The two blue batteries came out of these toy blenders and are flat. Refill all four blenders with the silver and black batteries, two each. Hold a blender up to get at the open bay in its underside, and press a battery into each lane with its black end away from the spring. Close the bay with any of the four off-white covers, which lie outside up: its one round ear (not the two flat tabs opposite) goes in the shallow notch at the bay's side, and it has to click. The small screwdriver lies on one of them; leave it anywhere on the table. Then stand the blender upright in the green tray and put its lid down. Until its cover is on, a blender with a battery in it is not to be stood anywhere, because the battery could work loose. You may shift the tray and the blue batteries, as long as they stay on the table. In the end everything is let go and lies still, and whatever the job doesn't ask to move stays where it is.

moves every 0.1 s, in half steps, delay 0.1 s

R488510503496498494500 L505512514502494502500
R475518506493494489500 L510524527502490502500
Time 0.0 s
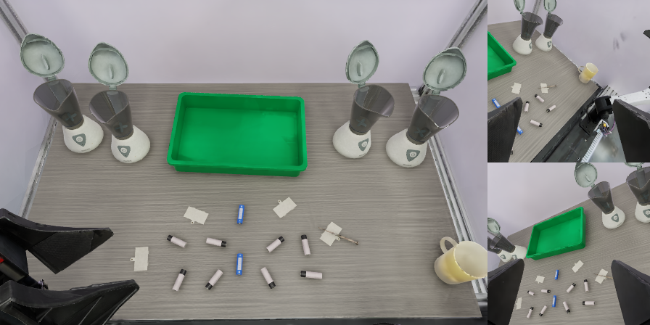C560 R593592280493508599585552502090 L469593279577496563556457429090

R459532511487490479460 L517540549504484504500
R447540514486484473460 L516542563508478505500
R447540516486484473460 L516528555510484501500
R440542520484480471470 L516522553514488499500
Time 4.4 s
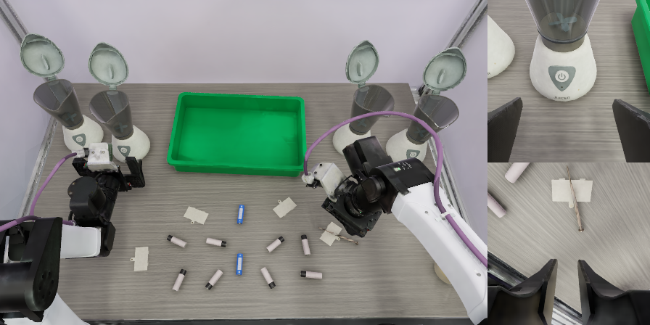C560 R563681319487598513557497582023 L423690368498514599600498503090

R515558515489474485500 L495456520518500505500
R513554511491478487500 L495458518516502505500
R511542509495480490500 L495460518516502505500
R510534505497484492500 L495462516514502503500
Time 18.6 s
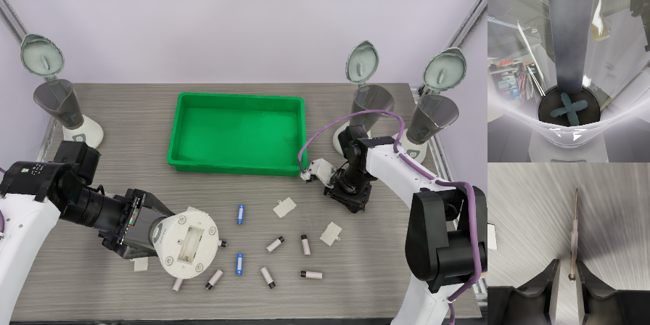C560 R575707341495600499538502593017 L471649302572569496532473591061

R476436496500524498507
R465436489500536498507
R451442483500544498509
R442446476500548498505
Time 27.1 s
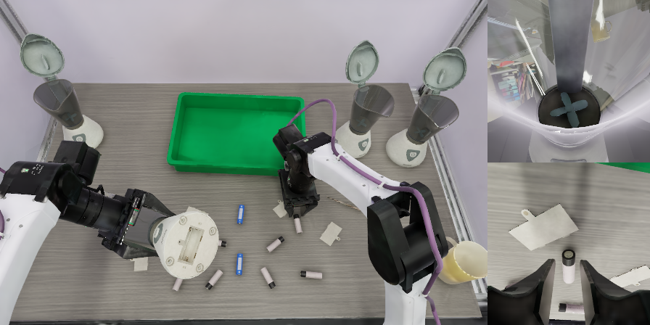C560 R537704337500600505599500513027 L471649302572570496532473591061

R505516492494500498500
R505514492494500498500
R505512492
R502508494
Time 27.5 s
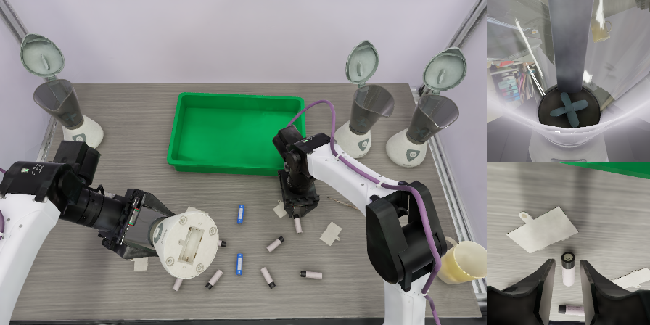C560 R537706336500600504599499513027 L471649302572570496532473591061

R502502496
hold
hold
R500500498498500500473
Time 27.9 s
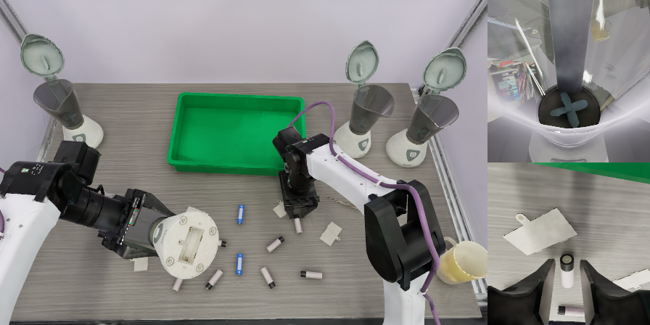C560 R538706336500600504599499513027 L471649302572570496532473591061

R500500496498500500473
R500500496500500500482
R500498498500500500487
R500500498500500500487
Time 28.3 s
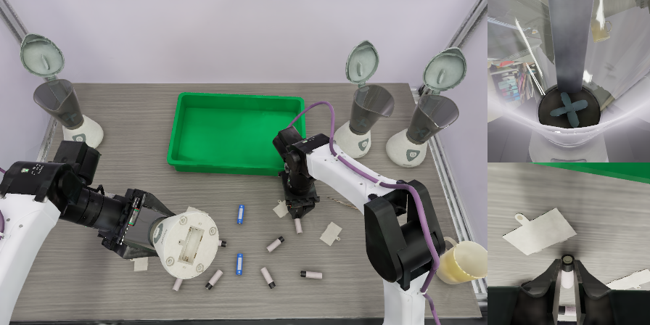C560 R538706336501600503599499513014 L471649302572570496532473591061

R500500498500500500487
R500490498
R500484498
R500464498
R498444502
R488426503506502502490
R477408510512504505490
R458386505522512508490
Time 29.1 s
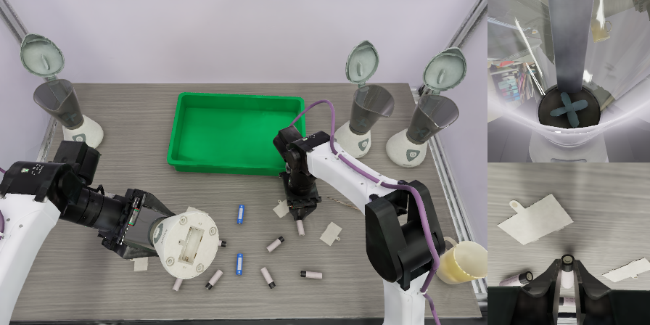C560 R538703335502600500599498512014 L471649302572570496532473591061

R442362496528518508490
R429346485535522511490
R443372490529518510490
R449380484529522510490
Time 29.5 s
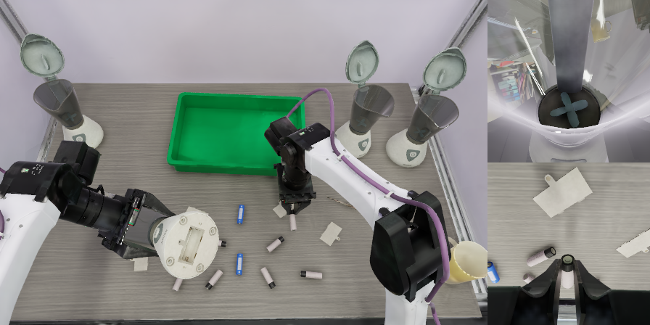C560 R530688332500600510600500505014 L471649302572570496532473591061

R453384481529524510490
R444374474533528510490
R434358467541526513490
R434348465545528517490
